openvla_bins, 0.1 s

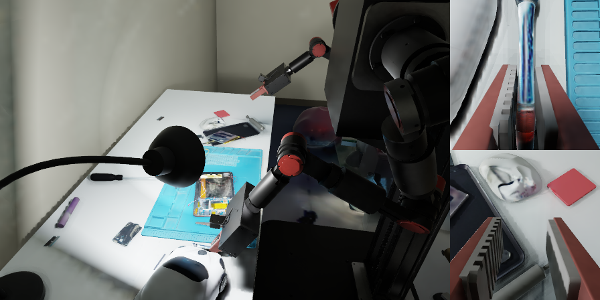R 117 -220 1256, -76 49 43, 15 -52 84, 23. L -21 228 744, -50 69 52, 15 -52 84, 9. Camera 608, 0 -85 -53

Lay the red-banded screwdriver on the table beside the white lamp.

128 128 128 128 128 128 81 128 128 129 128 128 128 0
